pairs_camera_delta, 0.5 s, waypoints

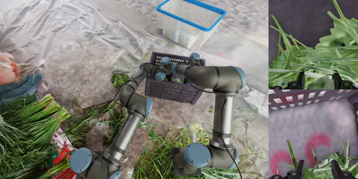R 472 -52 1405, 0 69 72, -42 66 -63, 49. L 345 -65 1448, 29 53 80, 0 -83 56, 49. Camera 1237, -1 -56 -83

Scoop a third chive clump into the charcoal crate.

R: position x=+7 y=-6 z=-12 rotation rx=+0.5 ry=-0.5 rz=-0.1 grip=-1 | L: position x=-18 y=-14 z=-6 rotation rx=+0.3 ry=+0.3 rz=-0.1 grip=-1
